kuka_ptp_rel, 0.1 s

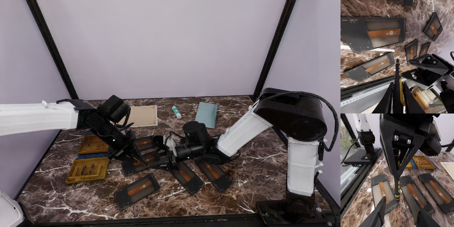R joints 59 110 42 45 -31 -14, 196 29 98, 5 95 -32, 100 -4 3, 47. L joints -47 93 66 -42 26 -66, 192 86 126, -11 -53 -84, 28 -83 49, 15. Camera -183 1 622, 77 -7 -63, -10 -99 -1

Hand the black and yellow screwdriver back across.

R: PTP_REL {A1 -0.13, A2 0.15, A3 0.01, A4 0.06, A5 -0.36, A6 -0.02}
R: GRIP(45.7)
L: PTP_REL {A1 -0.05, A2 -0.10, A3 -0.13, A4 0.05, A5 -0.02, A6 -0.06}
L: GRIP(0.0)
